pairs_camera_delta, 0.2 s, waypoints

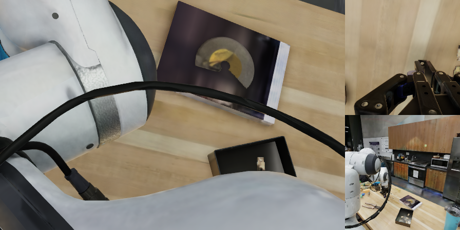R -174 -16 670, -24 31 92, -3 -95 31, 11. Camera 695, 26 -28 -92

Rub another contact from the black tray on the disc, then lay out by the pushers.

position x=-11 y=+5 z=+10 rotation rx=-0.9 ry=-0.7 rz=+1.0 grip=-11
